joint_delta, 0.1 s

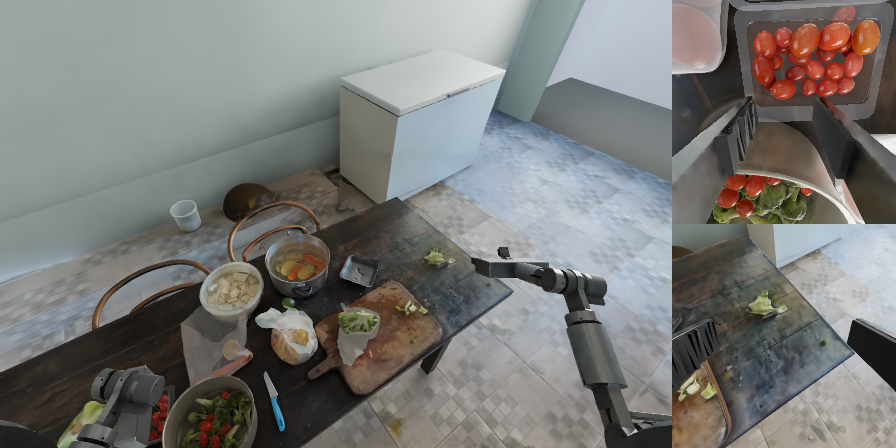R joints 108 -69 -71 -76 12 52 -9, 711 -500 265, 73 1 -68, 1 -100 -1, 96. L joints 95 100 -102 -92 21 84 -111, 299 499 97, 2 8 -100, 97 25 4, 40. Torso joints 340. Base. Camera 61 -1 1091, 71 0 -71, 0 -100 0

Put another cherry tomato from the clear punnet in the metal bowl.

L504488511523490482458501 B500500500
